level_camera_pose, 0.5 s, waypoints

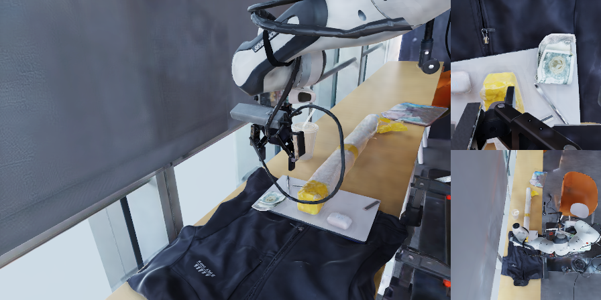R 107 361 683, -1 100 -1, -72 0 70, 87. Camera 514, -3 41 91, 100 7 0
R527590421499600499428500570087

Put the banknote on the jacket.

R522618424500600500433500575087
